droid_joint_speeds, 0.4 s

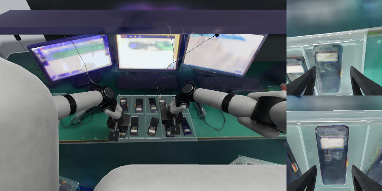R joints -39 19 -58 -63 -75 -48 -49, 481 -83 41, 1 0 -100, -1 100 0, 51. L joints -41 34 -62 -72 -81 -51 -37, 450 175 44, 0 1 -100, 10 100 1, 50. Torso joints 707. Base. Camera 63 61 693, 70 0 -72, 0 -100 0

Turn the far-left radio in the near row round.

[0.03, -0.10, 0.04, 0.15, -0.18, -0.08, 0.13, 0.29, 0.06, -0.05, 0.02, 0.08, -0.12, 0.04, 0.08, 0.26, 0.000, 0.000, 0.000, 0.000]
